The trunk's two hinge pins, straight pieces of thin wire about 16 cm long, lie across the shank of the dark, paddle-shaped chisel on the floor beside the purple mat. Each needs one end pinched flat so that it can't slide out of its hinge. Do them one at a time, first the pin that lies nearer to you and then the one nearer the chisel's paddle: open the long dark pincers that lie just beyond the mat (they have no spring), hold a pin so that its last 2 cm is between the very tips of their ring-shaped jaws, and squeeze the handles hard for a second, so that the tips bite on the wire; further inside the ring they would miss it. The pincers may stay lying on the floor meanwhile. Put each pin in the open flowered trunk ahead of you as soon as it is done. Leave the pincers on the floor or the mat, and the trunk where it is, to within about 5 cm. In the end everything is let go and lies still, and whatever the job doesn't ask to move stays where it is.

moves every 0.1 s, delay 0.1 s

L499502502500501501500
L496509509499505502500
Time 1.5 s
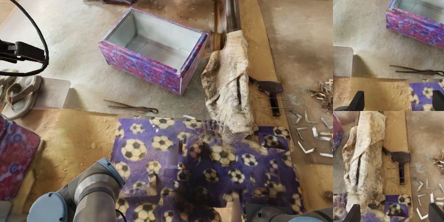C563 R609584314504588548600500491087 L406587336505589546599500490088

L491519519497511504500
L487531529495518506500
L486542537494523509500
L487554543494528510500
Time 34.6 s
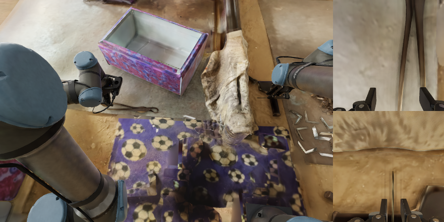C563 R622692364474597502505500600021 L422694366501600504484504401060

R499502500 L492504506
L494503504
L496503504
L496503504
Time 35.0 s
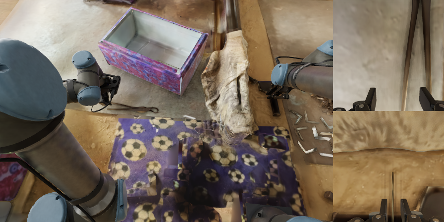C563 R621692364474597502505500600021 L420695368501600504485505401060

R500501499 L495503504
R499503499500501500500 L496504503500499500500
R499505500 L497504503
R498506500500502500500 L497505503
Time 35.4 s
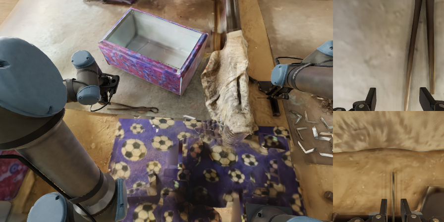C563 R621693364474597502506500600021 L418696369501600505485505401060

R498505500 L497504502
R498504500 L497505501
R499503500500501500500 L498504502
R499502500 L498503501
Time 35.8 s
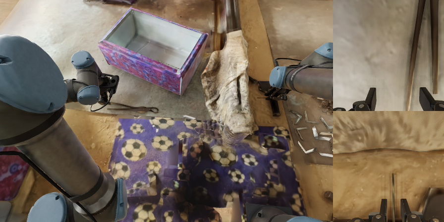C563 R621695364474597502507500600021 L417697370501600505486505401060

R499502500 L499503501
R499502500 L500504500
R500503500 L501505499
R500503500 L501504499
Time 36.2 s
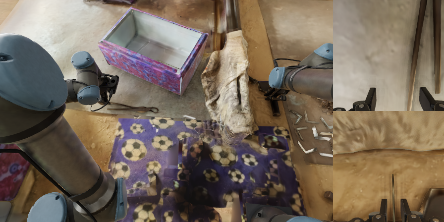C563 R621695364474597502508500600021 L417698371501600505486505401060

R499503500 L501504499
R499502500 L500504499
R499502500 L500504499
R500503500 L501504499
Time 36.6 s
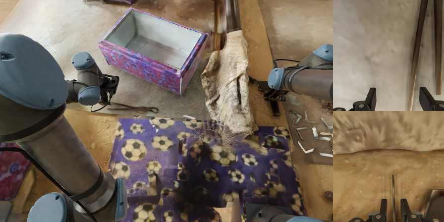C563 R620696364474597502508500600021 L417699371501600505486505401060

R499503500 L501505499
R499503500 L501505499
R499502500 L501505499
L501504499
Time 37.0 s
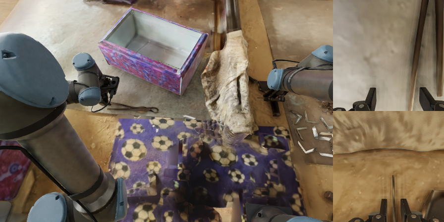C563 R620697364474597502508500600021 L417700371501600505486505401060

L501503499
hold
hold
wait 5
R499500500500500500479 L499500496
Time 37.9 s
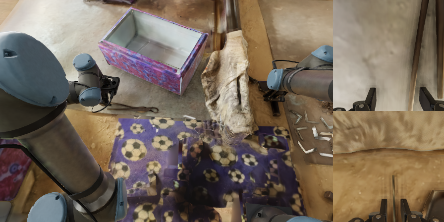C563 R620698364474597502508500600021 L417701370501600504486505401060

R499500500500500500479 L499500492
R498500500500500500481 L498499489
L498498489
R498500500 L497498489
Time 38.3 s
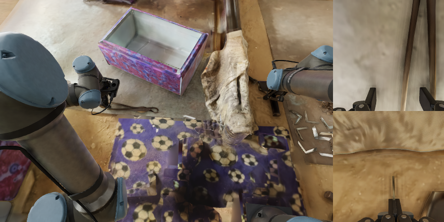C563 R620698364474597502508500600002 L417701367501600504486504401060

L497498489
R499494500 L498498494
R499489499 L499498498
R499489499
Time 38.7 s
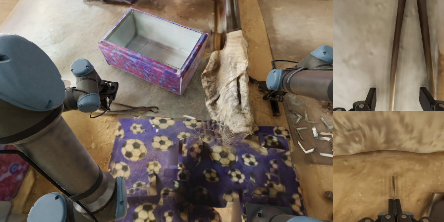C563 R619697363474597502508500600002 L416701364501600504486504401060

R500488500 L499494502
R500487499 L499489502
R500482499 L502487501
R500482500 L504488499
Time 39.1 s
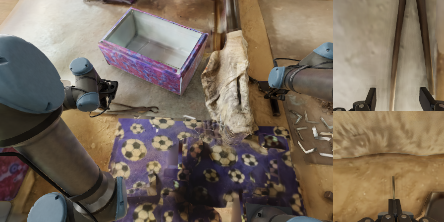C563 R619693363474597502508500600002 L416699364501600504485504401060

R500482500 L506489498
R500482500 L506489497
R500482500 L507490496
R500482500 L507490496
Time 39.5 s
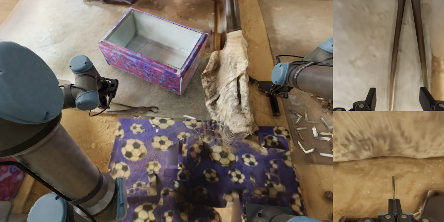C563 R619687362474597502508500600002 L418695363501600504485505401060

R500488500 L505493497
R500493501 L502497499
R501497501
R501497501
